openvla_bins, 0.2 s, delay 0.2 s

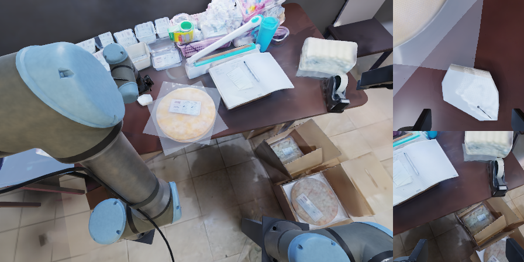R 395 -93 370, 16 -7 98, 98 12 -15, 87. L -277 -188 887, 0 26 97, -86 49 -13, 88. Camera 760, -8 -40 -91

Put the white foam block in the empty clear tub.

128 128 128 128 128 128 255 130 134 136 129 129 130 255
